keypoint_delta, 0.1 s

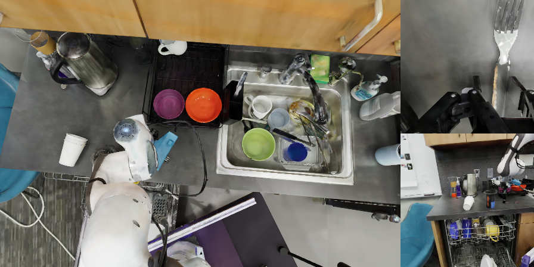R -204 977 147, 0 100 1, -49 1 -87, 39. Camera 1123, 0 98 21, 100 0 0

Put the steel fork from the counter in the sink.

R501497496481501466519500533
